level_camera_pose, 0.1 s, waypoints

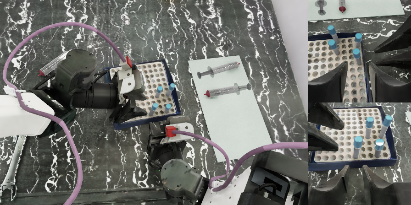R 101 644 229, -20 17 96, 98 1 20, 24. L 61 610 268, 95 28 13, 14 1 -99, 37. Camera 703, 13 90 41, 99 -14 0
R525661307480517596598501520024 L515653317595528513514501401037

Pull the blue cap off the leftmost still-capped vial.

R524662309480517596598502520023 L518654318595528513514501401038
